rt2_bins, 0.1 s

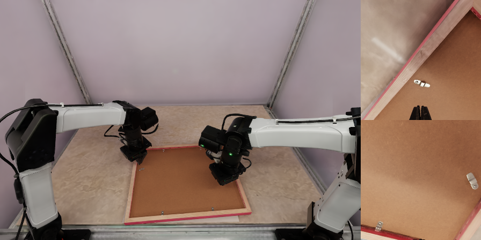R 158 -144 90, 1 2 -100, 41 -91 -2, 0. L 263 174 72, -2 1 -100, 68 -74 -2, 0. Camera -174 3 649, 77 0 -64, 0 -100 -1

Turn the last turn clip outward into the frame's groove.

0 136 122 128 128 128 160 255 128 127 124 128 128 128 255
